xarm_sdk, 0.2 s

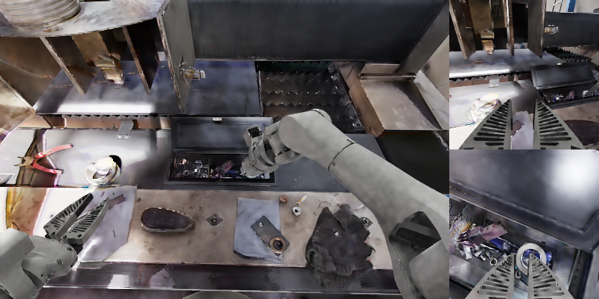R 679 -108 -62, 33 14 -94, 38 -93 0, 23. L 478 285 121, 92 -21 -34, -22 -98 0, 39. Camera 279 -31 616, 59 1 -81, 2 -100 0
right.set_servo_cartesian([678.6, -108.2, -62.0, -179.9, -20.7, 22.3])
right.set_gripper_position(164)
left.set_servo_cartesian([477.7, 285.2, 121.0, 179.9, -69.8, -12.8])
left.set_gripper_position(276)

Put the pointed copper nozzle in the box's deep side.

right.set_servo_cartesian([678.7, -110.0, -47.4, -180.2, -20.6, 22.4])
right.set_gripper_position(171)
left.set_servo_cartesian([477.9, 285.2, 121.1, 179.9, -69.9, -12.8])
left.set_gripper_position(280)
